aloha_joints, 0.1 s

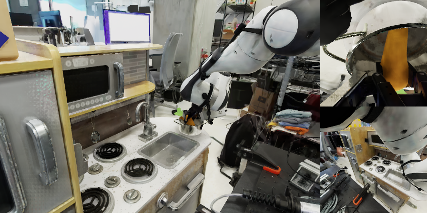R joints -26 79 -1 -63 36 172 -41, 720 -405 117, 48 -18 -86, 34 94 0, 34. Camera 248 400 552, 59 -71 -37, -76 -65 4
[-0.457, 1.387, -0.026, -1.096, 0.632, 3.009, -0.716, 0.41]

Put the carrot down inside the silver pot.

[-0.450, 1.376, -0.033, -1.111, 0.634, 3.010, -0.710, 0.00]
